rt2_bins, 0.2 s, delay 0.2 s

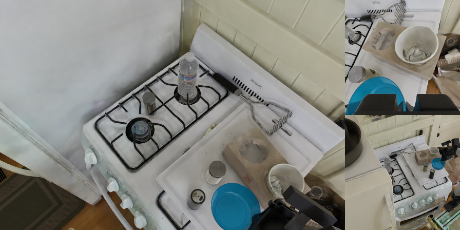R 316 -118 166, 61 23 -75, 7 -97 -25, 3. Camera 148 9 815, 38 27 -88, 58 -82 1

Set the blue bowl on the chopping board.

0 128 127 122 128 128 128 255
